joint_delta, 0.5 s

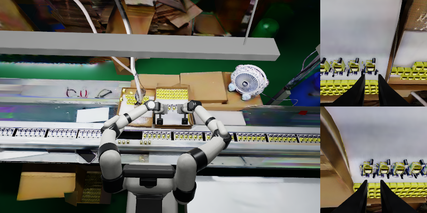R joints -54 43 -62 -80 -78 -41 -33, 526 -206 84, 36 2 -93, -2 100 1, 17. L joints -47 12 -58 -77 -71 -34 -66, 519 -39 80, 34 0 -94, 0 100 0, 17. Camera -111 -29 1288, 48 -1 -88, 2 -100 2

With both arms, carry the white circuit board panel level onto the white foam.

R500502497498502501498501 L497502497498500504495501
